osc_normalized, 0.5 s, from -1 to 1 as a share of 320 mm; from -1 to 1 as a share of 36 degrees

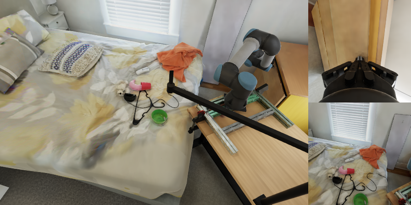R 678 -470 -8, -3 -82 -57, -5 -57 82, 1. Camera -867 418 1056, 62 13 -77, 20 -98 0

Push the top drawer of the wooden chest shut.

[-0.003, -0.054, -0.001, 0.000, 0.000, 0.000, 1.00]
